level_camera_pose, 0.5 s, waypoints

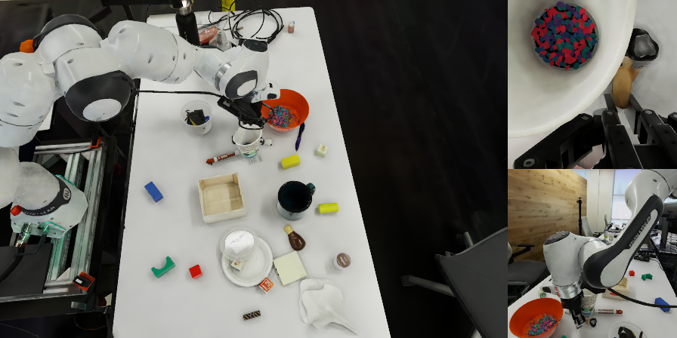R -22 981 659, -7 98 -16, -79 5 62, 16. Camera 999, 0 89 45, 100 1 0
R494745415493598484421505562016

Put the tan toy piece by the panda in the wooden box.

R492710416492599492431500573000
